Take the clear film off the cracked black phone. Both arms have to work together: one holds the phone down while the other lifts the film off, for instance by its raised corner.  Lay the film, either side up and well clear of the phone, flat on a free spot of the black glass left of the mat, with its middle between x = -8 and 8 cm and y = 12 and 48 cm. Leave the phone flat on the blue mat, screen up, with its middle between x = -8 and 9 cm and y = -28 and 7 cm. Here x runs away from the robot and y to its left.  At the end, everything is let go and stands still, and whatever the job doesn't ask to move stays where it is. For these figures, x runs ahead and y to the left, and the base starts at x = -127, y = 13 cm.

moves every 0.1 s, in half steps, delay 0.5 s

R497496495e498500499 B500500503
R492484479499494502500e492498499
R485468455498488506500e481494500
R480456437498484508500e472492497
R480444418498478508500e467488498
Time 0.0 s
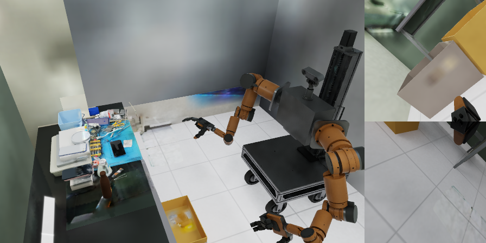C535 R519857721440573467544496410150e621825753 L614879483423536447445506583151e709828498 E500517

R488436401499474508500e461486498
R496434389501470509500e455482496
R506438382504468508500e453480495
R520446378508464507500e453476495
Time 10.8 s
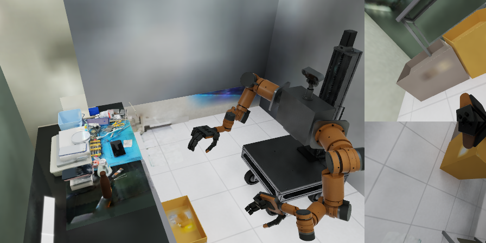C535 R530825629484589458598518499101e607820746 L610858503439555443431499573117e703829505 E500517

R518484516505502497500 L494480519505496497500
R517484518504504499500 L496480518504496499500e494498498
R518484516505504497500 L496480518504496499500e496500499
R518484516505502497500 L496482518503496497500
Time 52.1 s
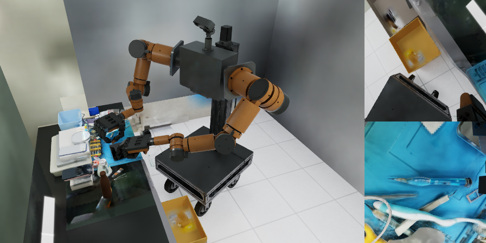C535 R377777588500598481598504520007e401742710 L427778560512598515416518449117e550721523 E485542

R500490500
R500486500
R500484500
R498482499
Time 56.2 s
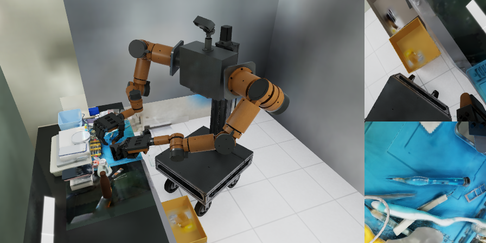C535 R376777588500598481598504519031e401742710 L427778560512598515416518449117e550721523 E485542

R502502501
hold
hold
hold
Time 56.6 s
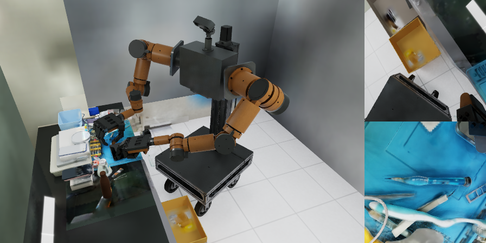C535 R376778588500598480598504519031e401742710 L427778560512598515416518449117e550721523 E485542

hold
R501500498
hold
R501500498
R502502497
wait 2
R500498500500500500493
R500498500500500500493
hold
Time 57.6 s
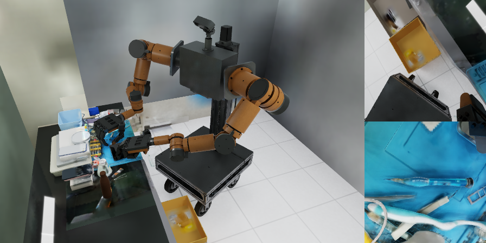C535 R377779587500598481598504519031e401742710 L427778560512598515416518449117e550721523 E485542

hold
hold
R500500500500500500492
R500500500500500500492
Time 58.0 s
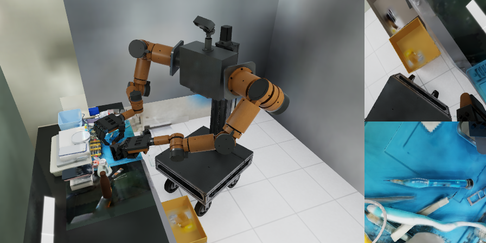C535 R377779587500598481598504519024e401742709 L427778560512598515416518449117e550721523 E485542

hold
hold
hold
hold
R500500500500500500494
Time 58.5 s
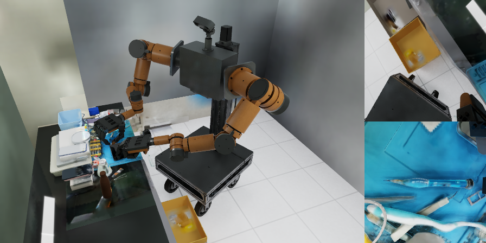C535 R377779587500598481598504519016e401742709 L427778560512598515416518449117e550721523 E485542

R500500500500500500494
hold
hold
hold
hold
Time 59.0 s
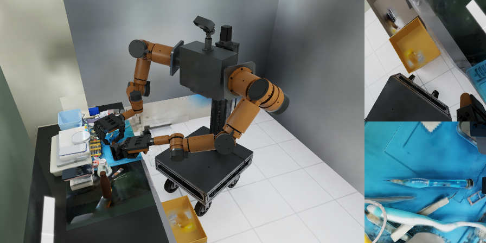C535 R377779587500598481598504519011e401742709 L427778560512598515416518449117e550721523 E485542

hold
hold
hold
hold
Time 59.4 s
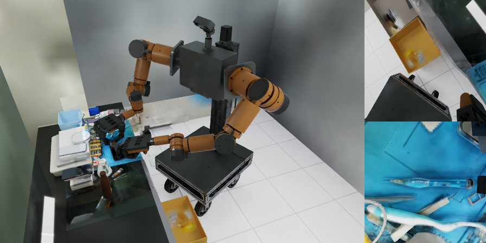C535 R377779587500598481598504519008e401742709 L427778560512598515416518449117e550721523 E485542

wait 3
R500498500
hold
R500496500
R500494500
R500494500
R500494500
R500494500
R500492500
R500490500
R500490500
R500490500
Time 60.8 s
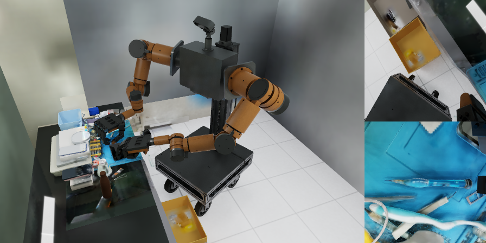C535 R377778587500598481598504520008e401742709 L427778560512598515416518449117e550721523 E485542

R500490500
R500488500
R500486500
R498482499
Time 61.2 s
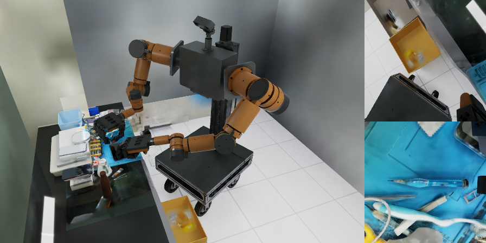C535 R377776587500598481598504520008e401742709 L427778560512598515416518449117e550721523 E485542

R498480499
R500482500
R500484500
R500488500
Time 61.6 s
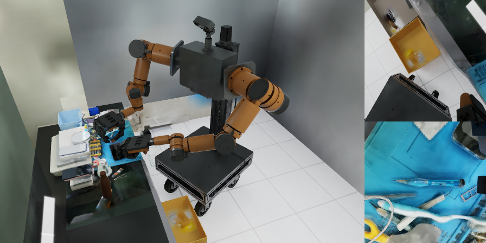C535 R377774587500598481598504520008e400742709 L427778560512598515416518449117e550721523 E485542

R500490500
R500494500
hold
hold
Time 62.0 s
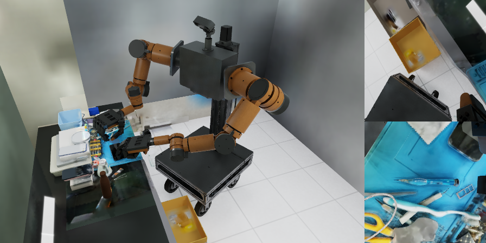C535 R377771587500598481598504520008e400742709 L427778560512598515416518449117e550721523 E485542

hold
L504488498
R501500498 L508476495
L504484498
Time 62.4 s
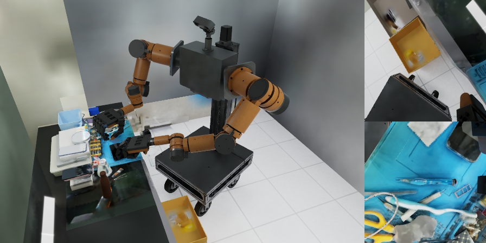C535 R377769587500598481598504520008e399742709 L427778560512598515416518449117e551722523 E485542

R502500497 L505486496
R503500495 L509478493
R503500495 L510476492
L506484494e511516521
R505498496 L508490491e514512508
R508498491 L515490486
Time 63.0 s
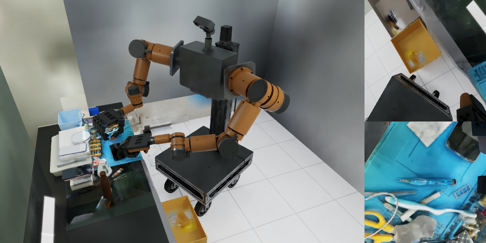C535 R377769587500598481598504519008e399742709 L428775559512598515416518449117e554726526 E485542

R509500489500498500500 L519492481499502502500
R508500491 L519492481
R506500490 L517492480498502499500
R509500489500498500500 L517492480
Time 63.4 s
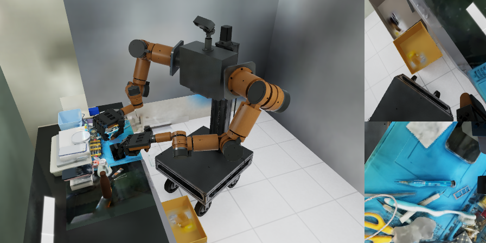C535 R378769586500598481598504519008e400742708 L430771558512598515416518449117e557730529 E485542

R509500489 L517492480500502500500
R510500487 L517496480
R510500487500498500500 L518496478500502500500
R510500487 L520494479
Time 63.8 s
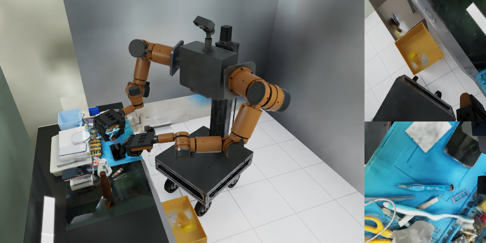C535 R379769584500598481598504520008e400742706 L434770554512598515415518450117e561732525 E485542

R510500487500498500500 L517494480499502502500e518504485
R510498487e491494488 L517496480499504502500
R509498489500498500500e491494488 L519496481
R504498493 L510496487
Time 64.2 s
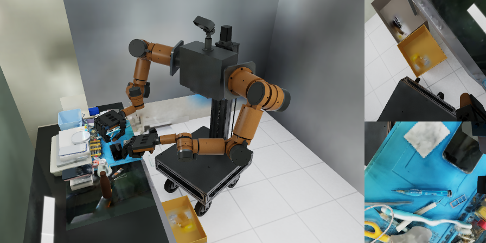C535 R381769582500598481598504521008e401741704 L438768550512598515415518451117e564732521 E485542

R506500490500498500500 L510498487
R512500484 L516496481500502500500
R513500482500498500500 L518496478
R513500482500496500500 L517496480500502500500
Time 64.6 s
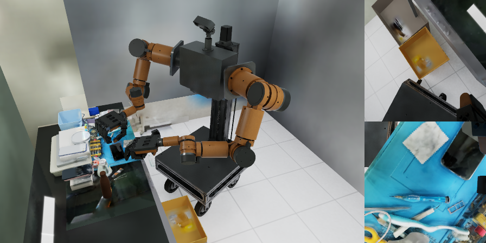C535 R383769579501598481597503523008e401741701 L442768546512598514413518453117e568733516 E485542

R513500482 L519496481
R513500482500498500500 L520496479500504500500
R515498483500496500500e491492483 L518496478
R509498489e487492487 L510496487e511506502
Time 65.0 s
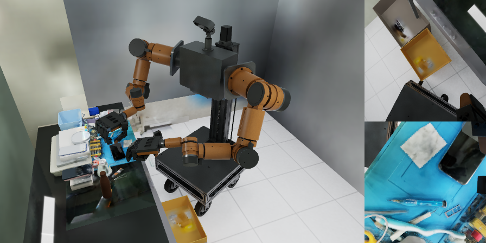C535 R385769577501598481597504524008e401740699 L445767542513598514413518454117e570732512 E485542

R507498488 L512498488e511508504
R514500480500496500500 L517496482502502501500
R518500478 L518496478
R515500479500498500500 L519498481500502500500
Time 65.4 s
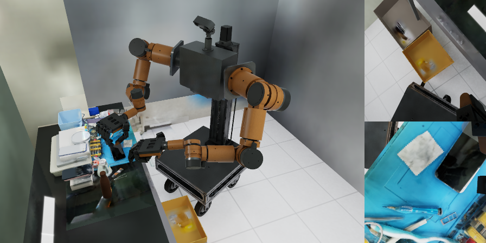C535 R388769573502598481596503526008e402740696 L449766538513598514412518456117e574731506 E485542

R517500480500496500500 L519498481
R516498481e492488481 L515496483500502500500
R513498482500498500500e492488479 L516496481
R513498482500496500500 L519498481500502500500e516504496
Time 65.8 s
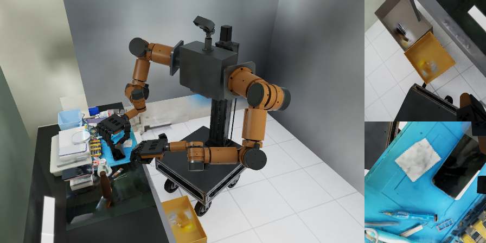C535 R390769569502598481596504529008e401738693 L452766534513598514411518457117e577731503 E485542

R513500482 L519498481e517506499
R514500480500496500500 L519496481503502499500
R514500480 L518496481
R513500482500498500500 L517498482500502500500
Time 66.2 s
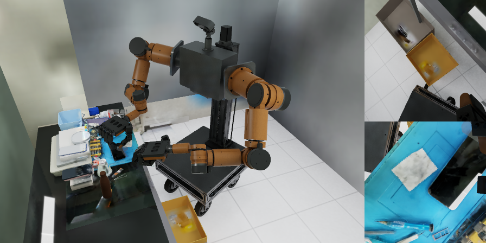C535 R394769565503598481595503530008e402737689 L456765530513598513411517458117e581729500 E485542

R516500481500496500500e494486478 L516498481
R515500479e494484475 L517496482500502500500
R513500478499496502500 L518496481
R518502478500494500500 L517498480500502500500
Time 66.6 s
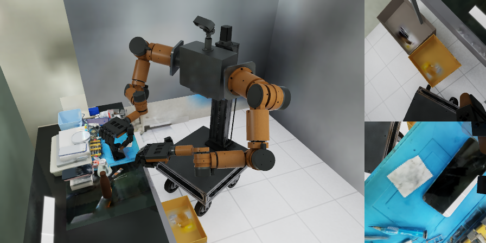C535 R396769561503598481594503533008e402735685 L460765526514598514410518460117e585730498 E485542

R516502477 L517498482
R513500482500498500500 L513498487
R515500483499496502500e498484480 L513498487500502500500
R515502479499496502500e498482476 L513498487
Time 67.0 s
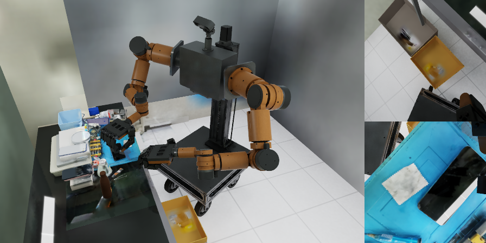C535 R399769557504598481594503535008e402733681 L464764522514598513409518462117e588729496 E485542

R513502478500496500500 L513498487e510506503
R518502478500496500500 L513498487500502500500
R518502478500496500500 L511498486
R512502484 L509498489
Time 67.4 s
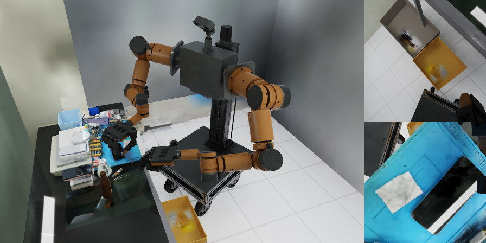C535 R403770553505598481592503538008e404731677 L468764519514598513409518463117e591729494 E485542

R512504484500498500500 L507498492
R515504479499496502500e505480475 L506498494500502500500
R514504480e504478474 L506498494
R510502483501496503500 L504498493
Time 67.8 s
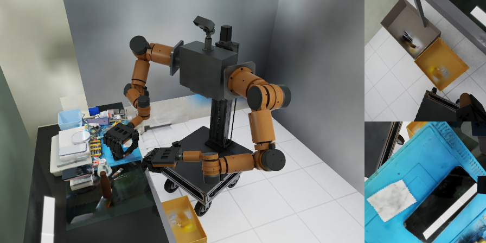C535 R406771548505598481591503541008e405728672 L471764516514598512408518464117e593729494 E485542

R511502486 L503498495
R509504489
R509506489
R509508489
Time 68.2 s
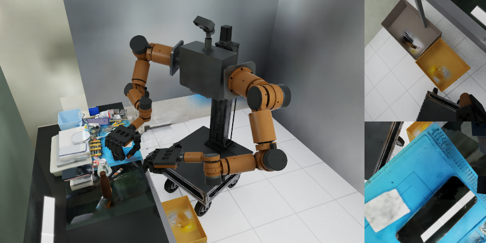C535 R410772544506598481590503543008e408725668 L472764514515598512408518465117e595729494 E485542

R506504494
R503504495e500488488
R503508495e504486486
R501506494
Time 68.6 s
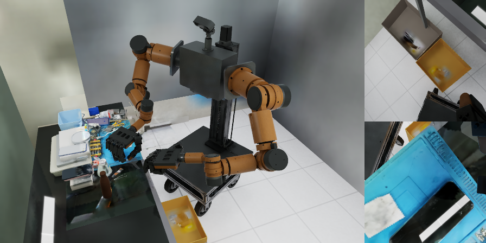C535 R411773541506598481590503544008e410723665 L473764513515598512408518465117e595729493 E485542

R503508495
R504506498
R504504498
R502504497
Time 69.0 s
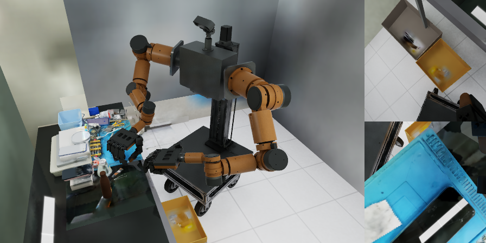C535 R413775540506598481590503544008e413721663 L473764513515598512408518465117e595729493 E485542

R502504497
R501504498
R501504498
R501504498e501490491
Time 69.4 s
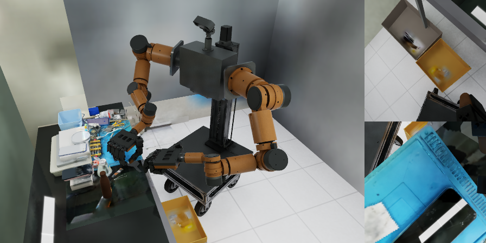C535 R413776539506598481590503544008e415721662 L473764513515598512408518465117e595729493 E485542

R503504499e501490491
R499502497
R501502498
R501502498
